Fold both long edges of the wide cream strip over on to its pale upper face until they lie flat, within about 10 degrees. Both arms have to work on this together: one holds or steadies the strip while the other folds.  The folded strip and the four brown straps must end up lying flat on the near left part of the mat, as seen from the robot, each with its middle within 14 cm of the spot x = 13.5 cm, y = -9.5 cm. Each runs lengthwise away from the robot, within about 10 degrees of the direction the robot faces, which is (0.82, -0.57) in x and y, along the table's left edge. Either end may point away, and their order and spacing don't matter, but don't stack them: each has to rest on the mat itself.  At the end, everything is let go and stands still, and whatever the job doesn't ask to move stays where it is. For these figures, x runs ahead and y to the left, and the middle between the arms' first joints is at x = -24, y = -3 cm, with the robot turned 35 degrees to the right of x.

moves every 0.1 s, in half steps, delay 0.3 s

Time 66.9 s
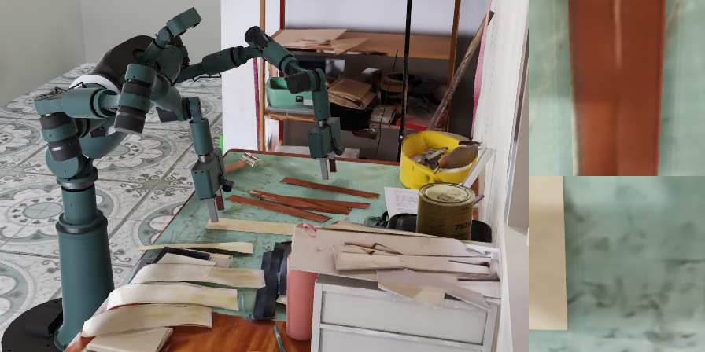C522 R473706694517599497485500401062e438603634 L549708768514599493458499409055e497623831

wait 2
L501522498
L503542495
L501542498
L500532498
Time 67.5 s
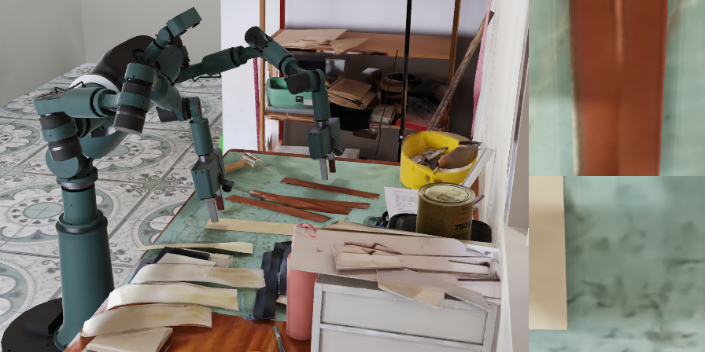C522 R473706694517599497485500401062e438603634 L549710769513599493458500409055e497624831

L500522500
L500514500
L500508500
hold
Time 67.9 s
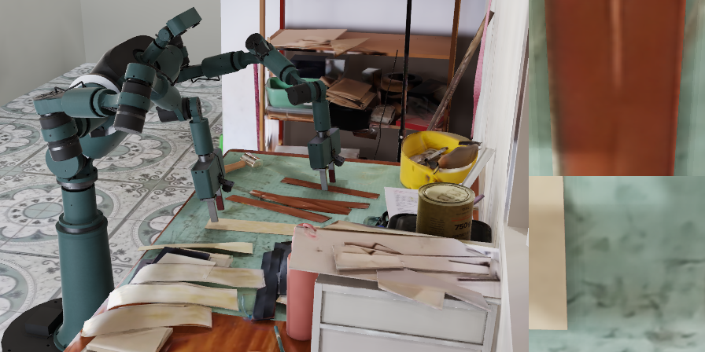C522 R473706694517599497485500401062e438603634 L549717768513599494458499409055e497629829

hold
hold
hold
L500504500
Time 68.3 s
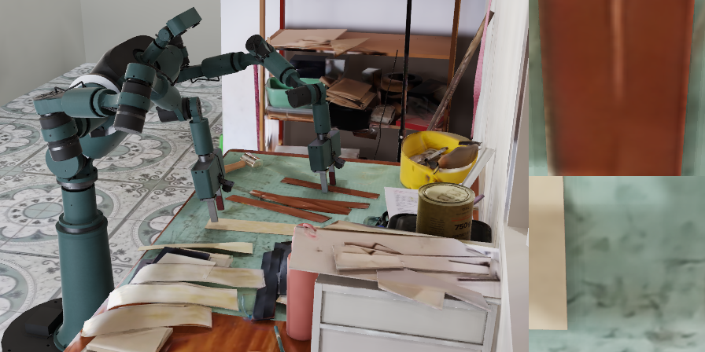C522 R473706694517599497485500401062e438603634 L549718768513599493458499409055e498630829

L500504500
L500502500
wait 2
L498498500
L498496500
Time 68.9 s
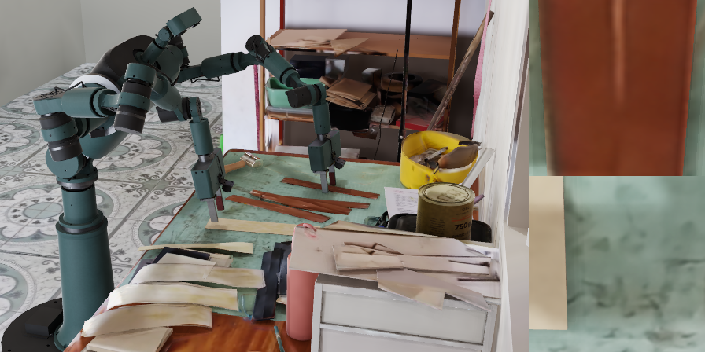C522 R473706694517599497485500401062e438603634 L549719768513599493458499409055e498630829

hold
hold
hold
L500500500500500500466
L500500500500500500466
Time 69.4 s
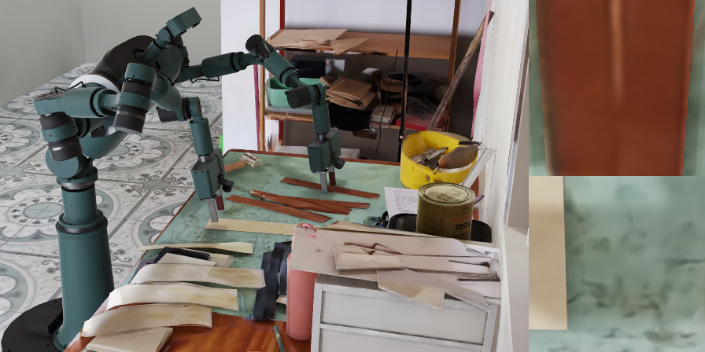C522 R473706694517599497485500401062e438603634 L549719768513599494458500409055e498629829

L500500500500500500481
L500500500500500500485
L500500500500500500485
L500500500500500500485
